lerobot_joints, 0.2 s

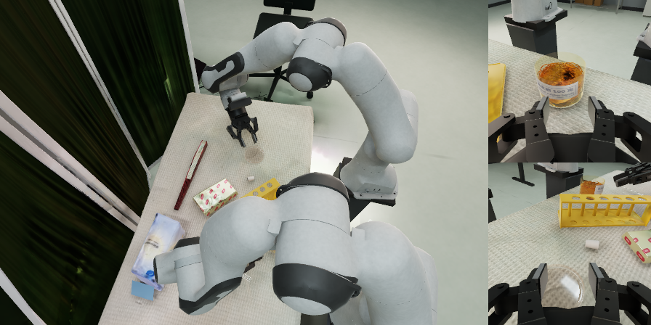R joints -6 47 -16 -95 37 79 144, 460 -277 74, -55 70 -46, 76 65 7, 44. L joints -9 34 9 -121 -32 93 126, 336 140 64, -75 -48 -46, -54 84 -1, 44. Camera 319 378 1002, 12 -51 -85, -97 -24 0
{"right_j1.pos": -5.5, "right_j2.pos": 46.6, "right_j3.pos": -16.2, "right_j4.pos": -95.4, "right_j5.pos": 36.9, "right_j6.pos": 79.2, "right_j7.pos": 143.8, "right_grip.pos": 52, "left_j1.pos": -8.5, "left_j2.pos": 33.7, "left_j3.pos": 9.4, "left_j4.pos": -120.9, "left_j5.pos": -31.9, "left_j6.pos": 92.9, "left_j7.pos": 125.9, "left_grip.pos": 52}

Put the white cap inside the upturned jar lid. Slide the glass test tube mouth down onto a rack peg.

{"right_j1.pos": 1.8, "right_j2.pos": 39.1, "right_j3.pos": -16.3, "right_j4.pos": -104.0, "right_j5.pos": 30.6, "right_j6.pos": 88.4, "right_j7.pos": 137.6, "right_grip.pos": 51, "left_j1.pos": -10.5, "left_j2.pos": 34.7, "left_j3.pos": 8.3, "left_j4.pos": -114.4, "left_j5.pos": -24.2, "left_j6.pos": 92.4, "left_j7.pos": 129.1, "left_grip.pos": 51}
